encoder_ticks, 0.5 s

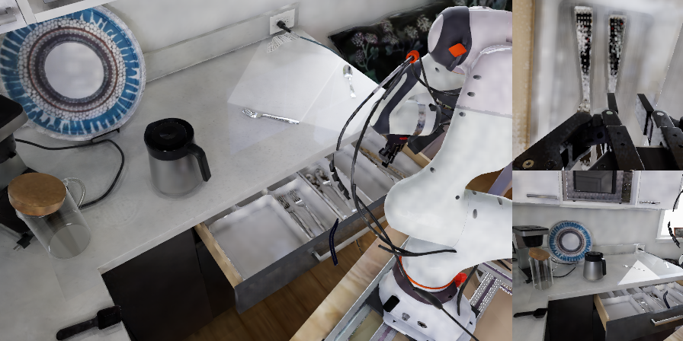R joints -62 35 7 -129 -8 163 -46, 302 -415 -96, 0 3 -100, 6 100 3, 25. Camera -39 558 936, 46 -46 -76, -71 -71 0
1337,2451,2129,580,1954,3903,1526,25

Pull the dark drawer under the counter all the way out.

1347,2523,2118,623,1949,3933,1533,24
